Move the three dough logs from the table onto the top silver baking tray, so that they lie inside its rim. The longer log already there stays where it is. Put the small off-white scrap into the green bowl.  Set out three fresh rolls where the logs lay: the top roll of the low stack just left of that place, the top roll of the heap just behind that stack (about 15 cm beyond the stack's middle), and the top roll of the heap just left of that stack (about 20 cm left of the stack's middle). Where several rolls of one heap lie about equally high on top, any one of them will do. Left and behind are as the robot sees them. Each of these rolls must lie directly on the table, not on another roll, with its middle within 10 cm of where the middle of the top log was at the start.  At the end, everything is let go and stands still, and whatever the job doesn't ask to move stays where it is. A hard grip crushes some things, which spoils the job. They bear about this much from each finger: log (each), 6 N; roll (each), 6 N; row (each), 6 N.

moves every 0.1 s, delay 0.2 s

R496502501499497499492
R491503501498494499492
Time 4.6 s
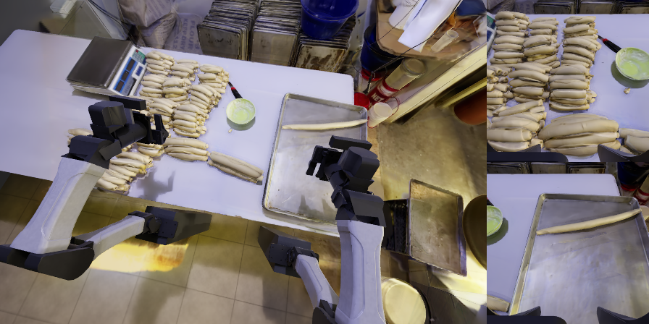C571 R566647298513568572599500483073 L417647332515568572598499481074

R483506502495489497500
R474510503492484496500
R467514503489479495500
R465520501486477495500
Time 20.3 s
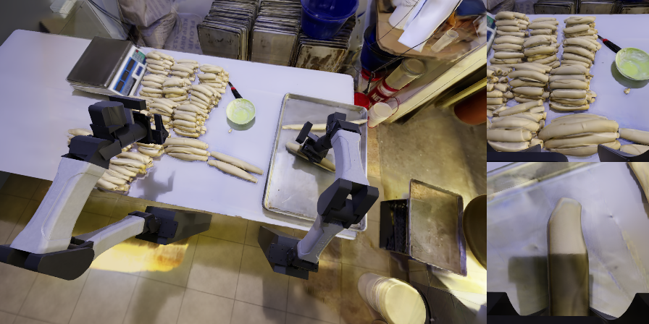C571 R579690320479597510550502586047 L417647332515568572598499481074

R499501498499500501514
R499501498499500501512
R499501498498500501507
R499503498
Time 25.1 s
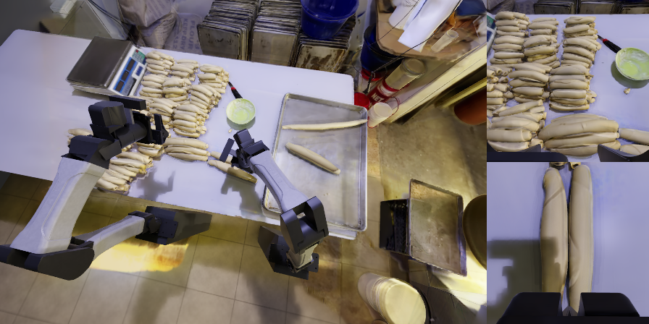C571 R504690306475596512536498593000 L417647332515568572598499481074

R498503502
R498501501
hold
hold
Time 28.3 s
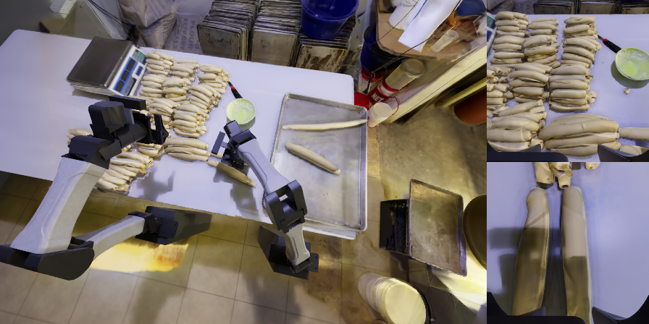C571 R496694317477597508532500595061 L417647332515568572598499481074

R491496508502496500500
R492496507502496500500
R492495507502496500500
R492495507502497500500
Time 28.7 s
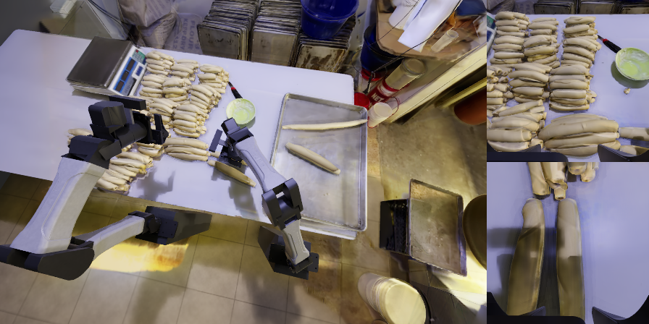C571 R493694320476597509529498596061 L417647332515568572598499481074

R492495507502497500500
R495495505
R497495503
R498495501
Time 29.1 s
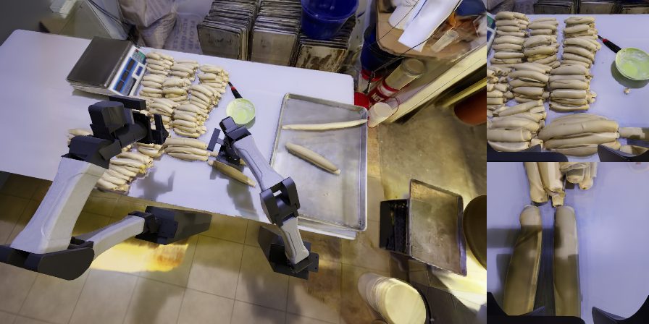C571 R491694322475596510528497596061 L417647332515568572598499481074

R498495501
R498495501
R498495502
R498496501
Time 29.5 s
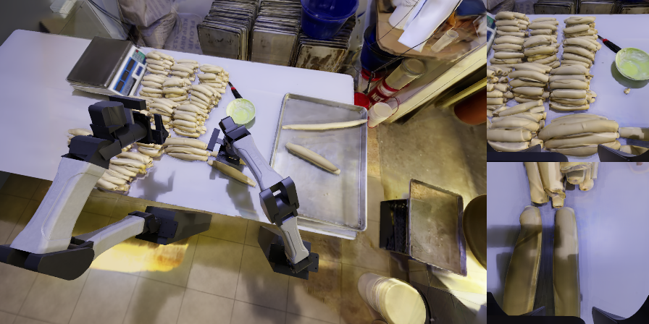C571 R491694322475596510527497596061 L417647332515568572598499481074

R499497501
hold
hold
hold
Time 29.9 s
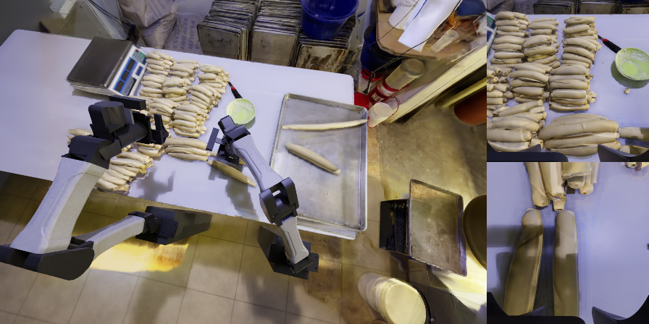C571 R490693322475596510526497597061 L417647332515568572598499481074

hold
R502507501499500499500
R504512501498500499500
R505516500497500498500
R505514500497500498500
R504512499
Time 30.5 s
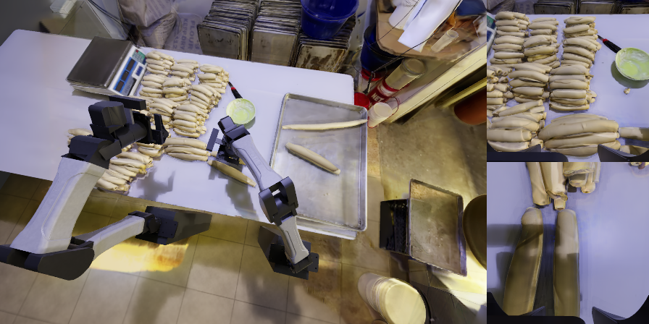C571 R490694322476597509525497597061 L417647332515568572598499481074

R504509500498501499500
R503508500
R504511500498501499500
R503513499497501499500
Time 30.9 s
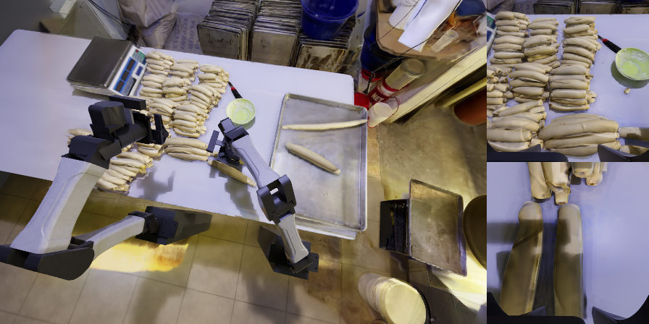C571 R491698322477597506525500597061 L417647332515568572598499481074

R504513499497501499500
R503509500
R502503500
hold
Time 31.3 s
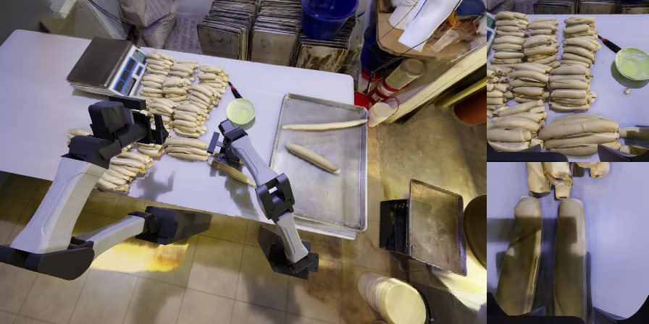C571 R491701321478598504525502597061 L417647332515568572598499481074

R502499501
R502499501
R502499501
hold
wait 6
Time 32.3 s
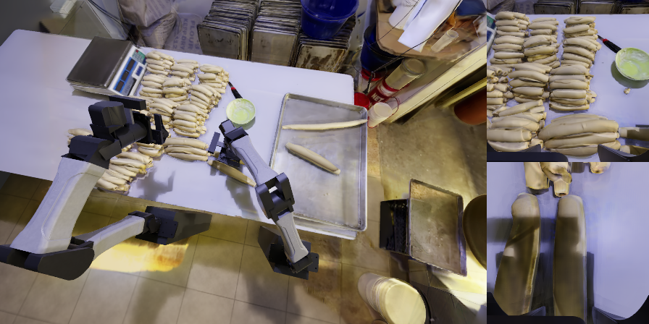C571 R492702321479598503525502597061 L417647332515568572598499481074

R500500500500500500476
R500500500500500500476
R500500500500500500488
hold
hold
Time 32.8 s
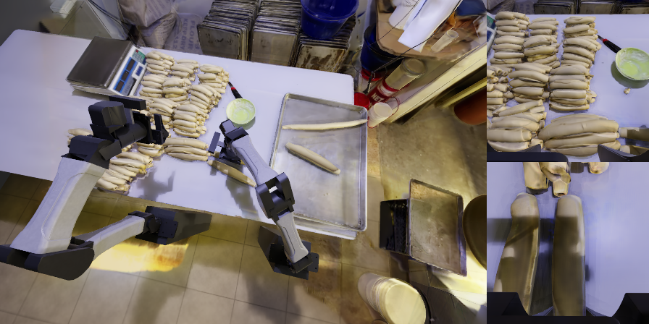C571 R492702321478598504525502597038 L417647332515568572598499481074

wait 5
R499499499500500500495
R500499499500500500495
R502491500500500500495
R505483502500500500508
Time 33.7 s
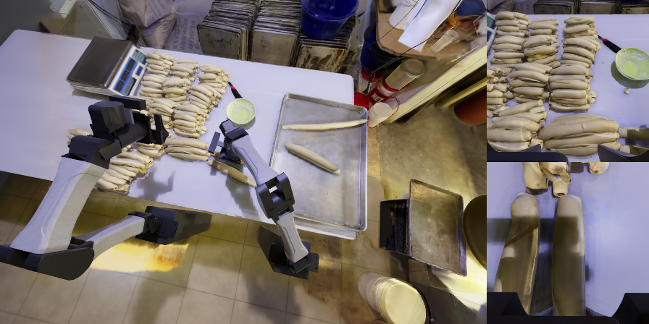C571 R492702321478598504525502597038 L417647332515568572598499481074

R506472502501500499500
R506463504503501500500
R504454506506501500500
R504449505507501499500
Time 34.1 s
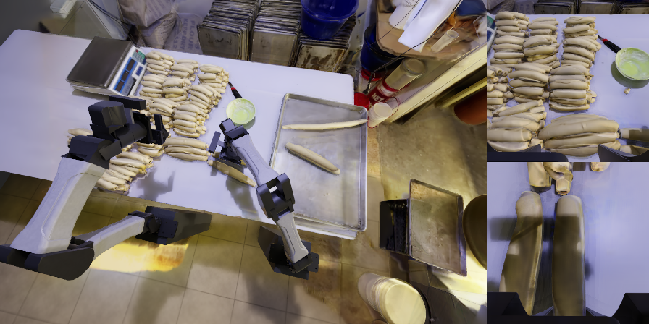C571 R493699320479598502526503597038 L417647332515568572598499481074

R508442504509502498500
R511438504511502498500
R524449499510503498500
R535458495509504499500
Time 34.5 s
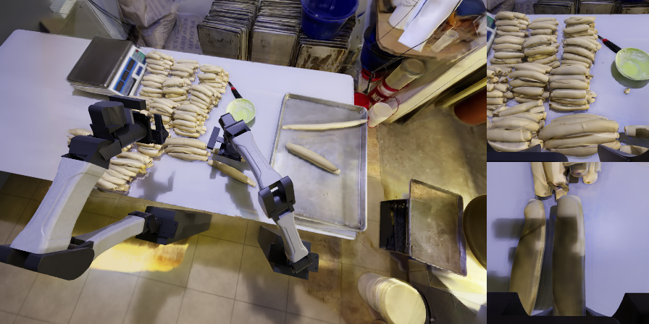C571 R493690321480598504526501597038 L417647332515568572598499481074

R545468494508505500500
R549477498508505500500
R546482504510504500500
R542484505511503501500
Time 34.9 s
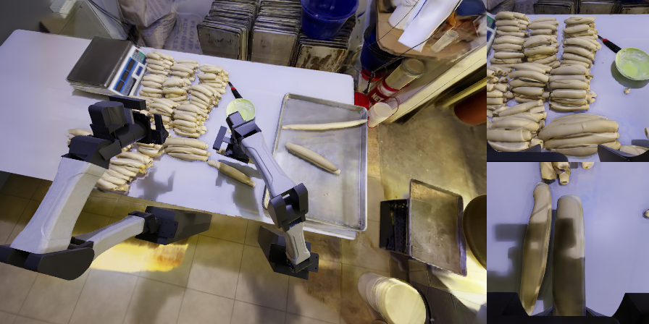C571 R503682316481598505530500595038 L417647332515568572598499481074

R539483504512502501500
R539482504512502501500
R540481505512502501500
R541482505512501500500
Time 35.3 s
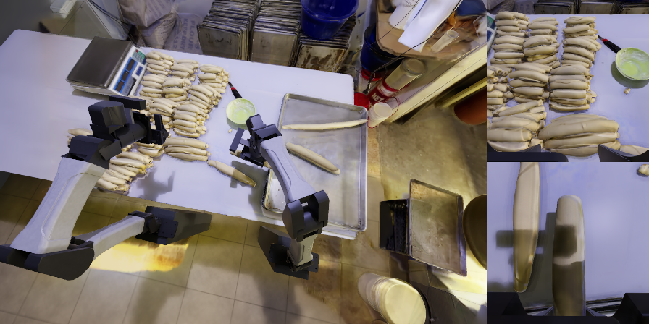C571 R518682313483598507536499593038 L417647332515568572598499481074

R541483504511501500500
R541484502510501500500
R540485501510501500500
R540486501510501501500
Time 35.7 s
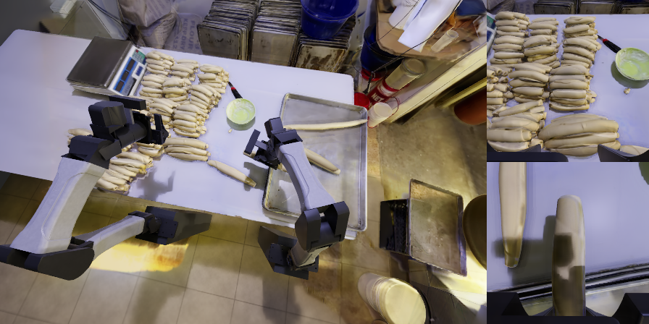C571 R532681310483598512540496592038 L417647332515568572598499481074

R540486500509501501500
R540486500509500501500
R540486500510500500500
R540486499509500500500
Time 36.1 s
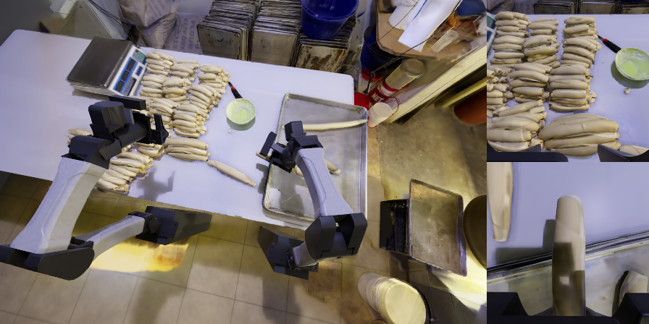C571 R546681307483598514544495589038 L417647332515568572598499481074

R540486499509500499500
R541487500509500499500
R541489498509500499500
R541490498509500499500
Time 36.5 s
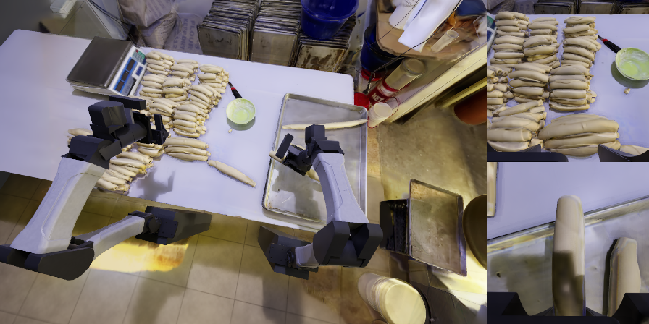C571 R560680305483597517548493587038 L417647332515568572598499481074

R536497498506499499500
R530504500504499500500
R518503503503498500500
R508511504500497501500
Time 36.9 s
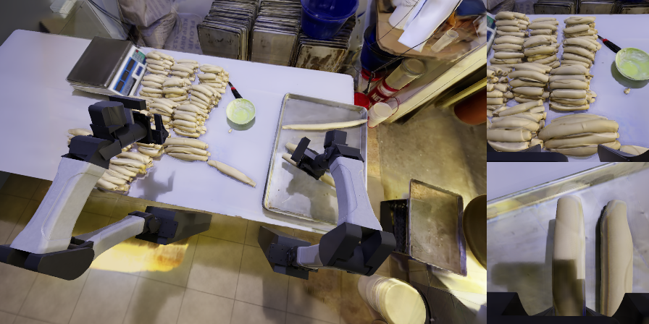C571 R573681301483597519552492585038 L417647332515568572598499481074

R503518505497497501500
R502522504495498502500
R502515504497498501500
R502510505499498501500
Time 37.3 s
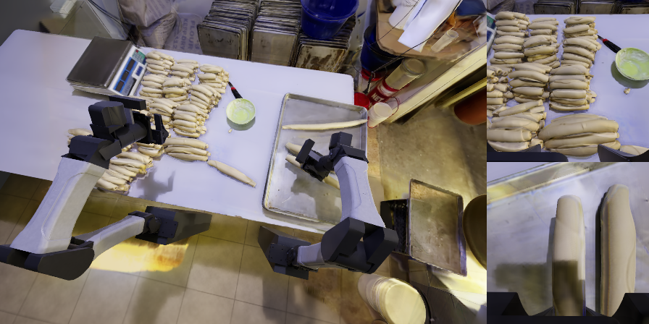C571 R576685300482597516552495585038 L417647332515568572598499481074

R502506506
R502507506500499500500
R502508505499499500500
R502509505
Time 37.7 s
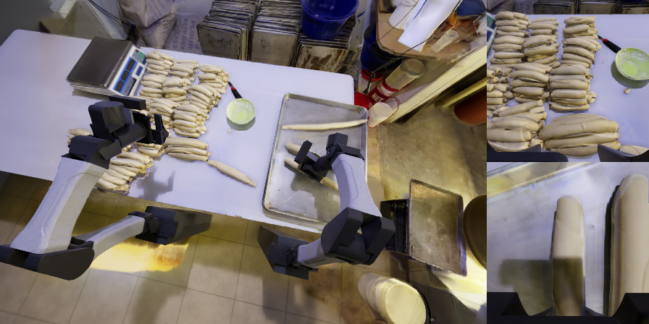C571 R576689300480597512551500586038 L417647332515568572598499481074

R502508505499499500500
R502506506
R502504506
R503501507
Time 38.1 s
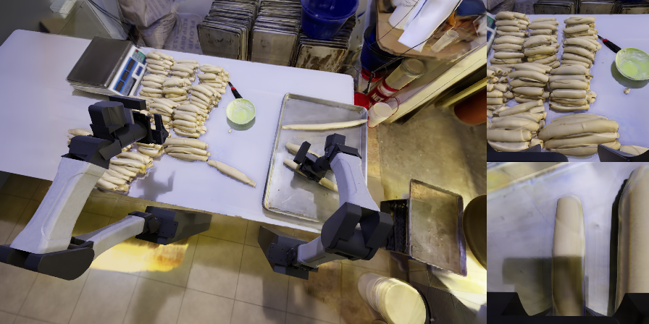C571 R575692299479597508551504586038 L417647332515568572598499481074

R503499507
R503499507
R503499507
R503499507
R503498506
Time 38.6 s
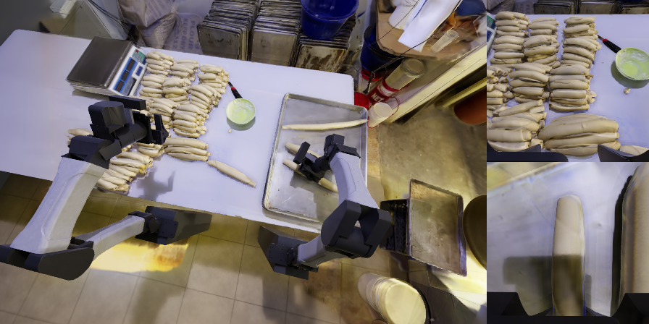C571 R575693299479597507551505586038 L417647332515568572598499481074

R502499505
R502498504
R501498503
R501498502
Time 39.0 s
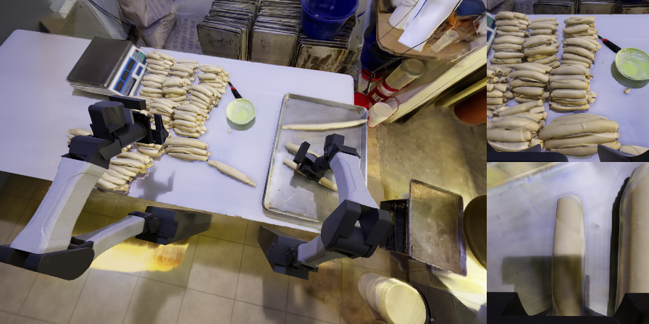C571 R576693300479597509550503587038 L417647332515568572598499481074

R501498502
hold
hold
hold
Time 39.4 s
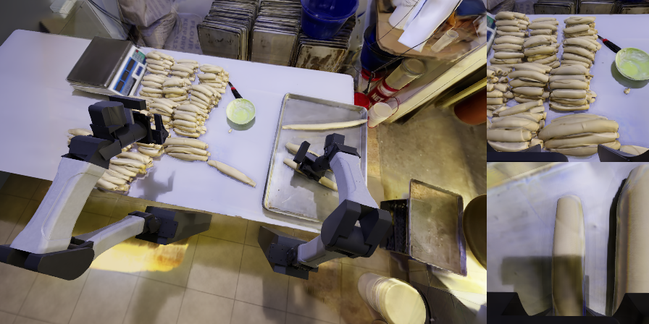C571 R576693300479597509550502587038 L417647332515568572598499481074

hold
hold
R500500499499500501514
R500500499499500501514
R500501499499500501509
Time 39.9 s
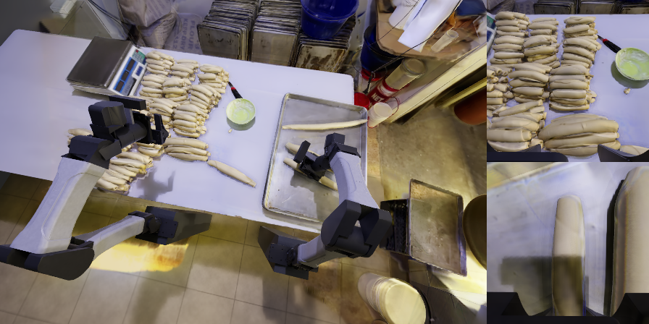C571 R576693301479597510550502587040 L417647332515568572598499481074

R499504495
R498505494
R498505494
R498492496502500500500
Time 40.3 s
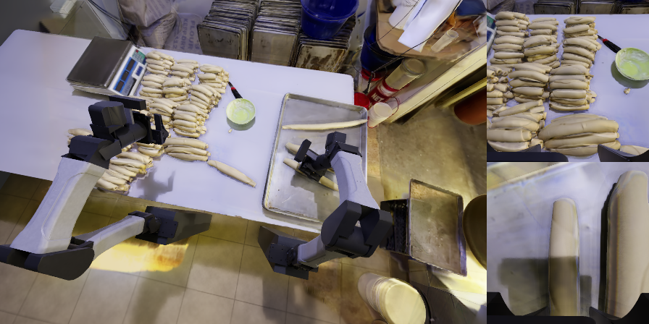C571 R577692302480597511550500587053 L417647332515568572598499481074

R499480499506500498500
R496466501511500497500
R494453504516500495500
R483455505515500496500
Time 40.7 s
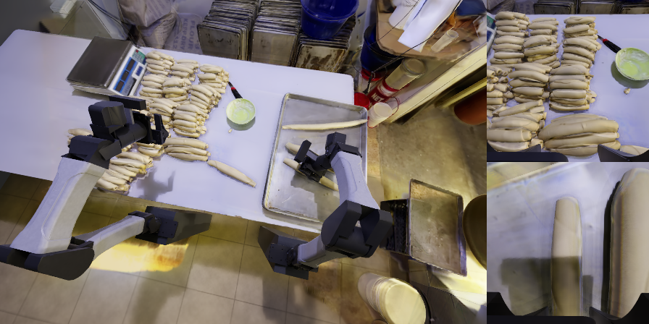C571 R576691301480597511550501587053 L417647332515568572598499481074

R472465505511500498500
R460483504505500499507
R456495500501500501507
R456498498500502501505
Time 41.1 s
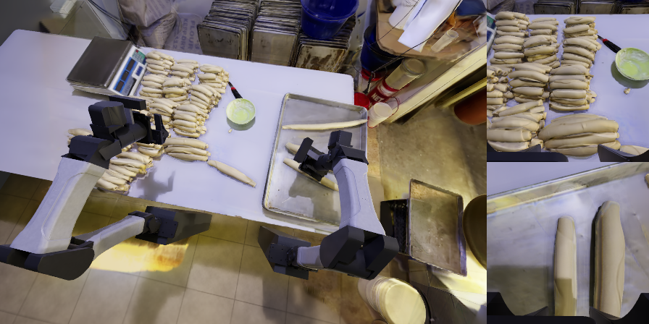C571 R572679303482596523548488587054 L417647332515568572598499481074

R459496498501503500500
R460493500503503499500
R460492501503503499500
R460493502503503499500
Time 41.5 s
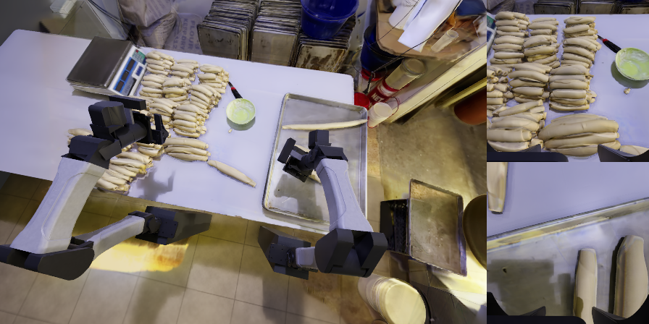C571 R557681302479596518546493589060 L417647332515568572598499481074

R460493502503504500500
R460494502503504500500
R460495503503504500500
R460495503503504500500
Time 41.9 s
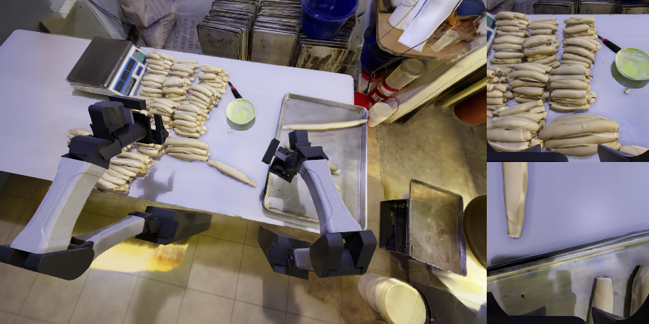C571 R543681301478596517544494590060 L417647332515568572598499481074

R459496505502504500500
R458497507502504501500
R457497508502504501500
R457497507502503501500
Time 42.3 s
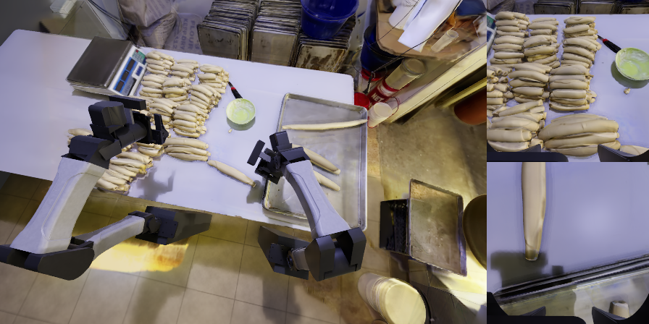C571 R529681300477596515543496590060 L417647332515568572598499481074

R457497507503503501500
R457497507503503501500
R457497507502504501500
R456499509502504501500
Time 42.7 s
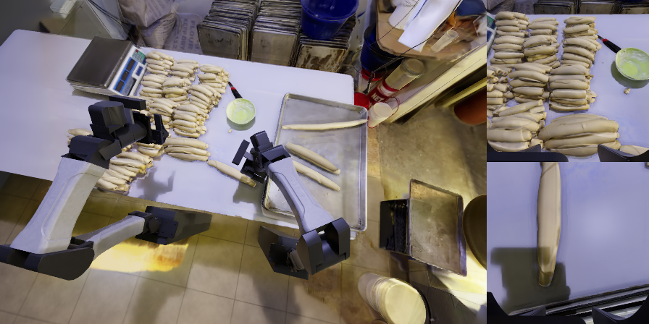C571 R515682300476596513542498591060 L417647332515568572598499481074

R456501509502503501500
R458505509502503501500
R459507510502503501500
R471504510502503501500
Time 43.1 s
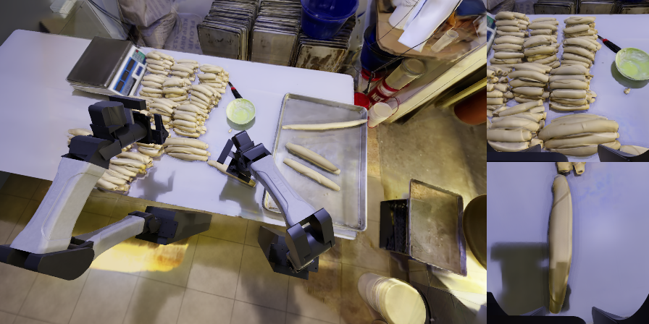C571 R502683301475596512541499591060 L417647332515568572598499481074

R474504512503504501500
R477504513504504501500
R476505514504503501500
R479504511504502500500
